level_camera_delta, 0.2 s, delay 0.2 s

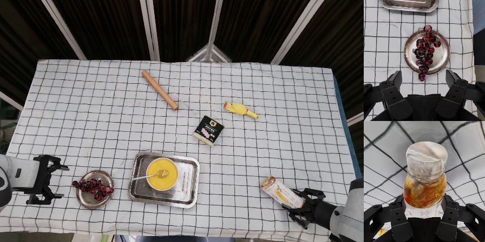R 403 821 15, -44 82 37, -65 0 -76, 53. L -368 721 67, 33 94 -2, -2 -1 -100, 71. Camera 858, 2 93 36, 100 -2 0

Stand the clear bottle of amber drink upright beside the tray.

R499500500500500500460 L495487498499500500501
